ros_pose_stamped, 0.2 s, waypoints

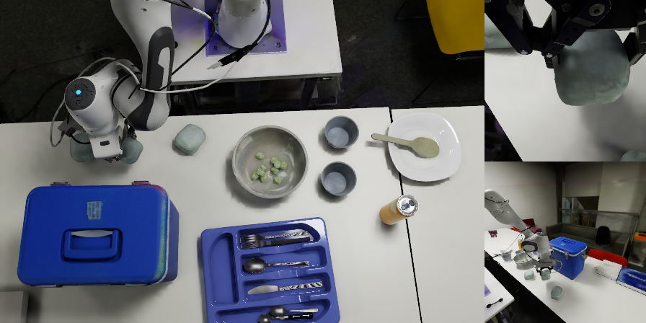R 409 -332 96, 1 2 -100, 83 -56 0, 65. Camera 789 0 1248, -28 0 -96, 1 100 -1
pose: {position: {x: 0.4091, y: -0.3323, z: 0.0961}, orientation: {x: -0.883, y: -0.470, z: -0.010, w: 0.004}}
gripper: {position: 0.0649}

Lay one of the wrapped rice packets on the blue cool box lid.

pose: {position: {x: 0.4041, y: -0.3273, z: 0.1128}, orientation: {x: -0.886, y: -0.463, z: -0.001, w: 0.002}}
gripper: {position: 0.0250}
